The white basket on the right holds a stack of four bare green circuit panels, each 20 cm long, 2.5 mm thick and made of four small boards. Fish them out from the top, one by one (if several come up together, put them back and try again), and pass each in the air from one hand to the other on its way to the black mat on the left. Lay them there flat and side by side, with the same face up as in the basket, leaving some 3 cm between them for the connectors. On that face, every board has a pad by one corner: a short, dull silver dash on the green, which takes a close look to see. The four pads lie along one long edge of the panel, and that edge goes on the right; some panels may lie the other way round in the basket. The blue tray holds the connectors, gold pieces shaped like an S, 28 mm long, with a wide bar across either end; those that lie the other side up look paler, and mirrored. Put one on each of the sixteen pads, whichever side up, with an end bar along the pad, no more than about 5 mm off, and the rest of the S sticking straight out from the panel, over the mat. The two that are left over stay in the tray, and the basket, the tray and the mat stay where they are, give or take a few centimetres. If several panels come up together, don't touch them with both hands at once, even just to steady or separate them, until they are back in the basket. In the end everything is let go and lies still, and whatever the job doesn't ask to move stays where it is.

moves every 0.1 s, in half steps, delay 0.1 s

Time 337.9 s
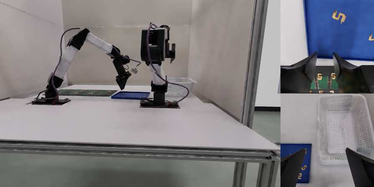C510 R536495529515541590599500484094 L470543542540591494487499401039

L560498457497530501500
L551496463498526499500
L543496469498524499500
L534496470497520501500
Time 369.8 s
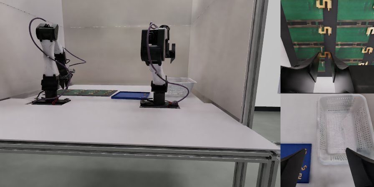C510 R536495529515541590599500484094 L358545562506591541599499488027

hold
L500502500
L500506500
L500510500
L500516500
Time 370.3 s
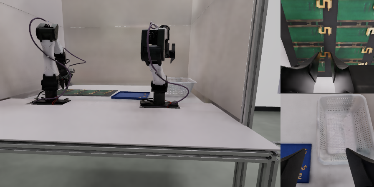C510 R536495529515541590599500484094 L358545562506591541599498489027

L501524498
L501528496
L503530492
L504528489
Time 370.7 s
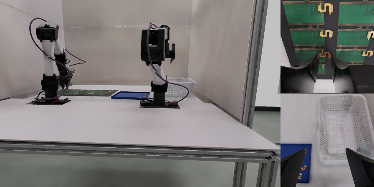C510 R536495529515541590599500484094 L358546564506590543599499489027

L505524487
L505520487
L505520485494502500500
L503520484494502500500
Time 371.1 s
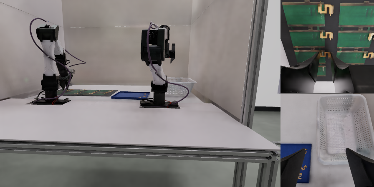C510 R536495529515541590599500484094 L357547564506590543599499489027

L503518484494502500500
L503510491
L501502496
hold
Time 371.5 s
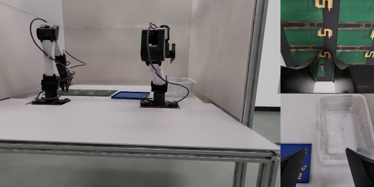C510 R536495529515541590599500484094 L358550562506591540599498489027

hold
L500500500499500502518
L500500500499500502518
L498500499499500502515
